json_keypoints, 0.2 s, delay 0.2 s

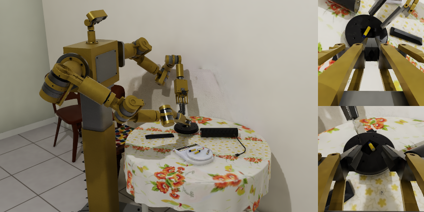R 451 205 68, 8 83 -56, 100 -10 0, 43. L 408 300 105, 24 -53 -81, -74 -65 20, 0. Camera 929 -1620 875, -32 88 -34, 94 34 0
{"right": {"points": [441.2, 106.1, 135.0, 419.5, 208.3, 67.9, 482.7, 202.2, 68.2]}, "left": {"points": [378.8, 364.1, 202.5, 400.4, 293.8, 107.1, 415.4, 307.0, 103.0]}}

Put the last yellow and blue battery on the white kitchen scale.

{"right": {"points": [441.2, 106.1, 134.9, 420.0, 208.2, 67.8, 482.1, 202.1, 68.1]}, "left": {"points": [436.1, 311.5, 257.1, 436.5, 281.4, 140.5, 454.1, 290.9, 139.8]}}
